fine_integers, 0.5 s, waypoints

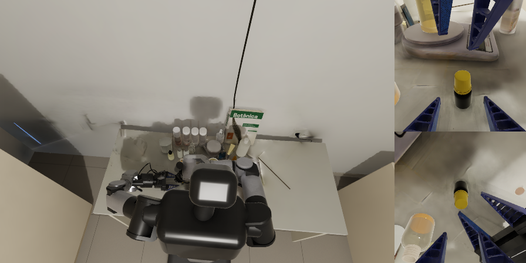R 295 134 111, 12 15 -98, -79 61 0, 38. L 290 159 38, 15 -96 -23, -99 -15 0, 53. Camera -161 16 1408, 52 3 -86, 8 -100 1
29479,13426,11109,-13041,26582,1244,3819,29014,15874,3818,15048,-12919,11877,5277

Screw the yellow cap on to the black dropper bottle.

29531,13452,12072,-12953,26671,1195,3826,28559,19149,5090,15189,-12920,11829,5404
